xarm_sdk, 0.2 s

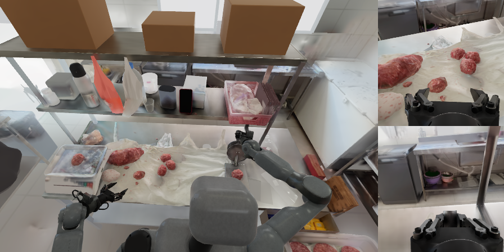R 756 -305 214, 87 1 -49, -2 -100 -5, 26. L 302 439 192, 76 -33 -56, -40 -92 -1, 83. Camera -116 35 1145, 70 2 -72, 5 -100 1
right.set_servo_cartesian([755.8, -305.4, 214.4, -174.0, -60.7, -6.4])
right.set_gripper_position(245)
left.set_servo_cartesian([302.3, 439.4, 192.3, -179.1, -55.7, -24.4])
left.set_gripper_position(789)

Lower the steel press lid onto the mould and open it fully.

right.set_servo_cartesian([774.1, -308.7, 192.9, -178.2, -58.3, -4.8])
right.set_gripper_position(0)
left.set_servo_cartesian([302.3, 439.4, 192.3, -179.2, -55.6, -24.3])
left.set_gripper_position(797)
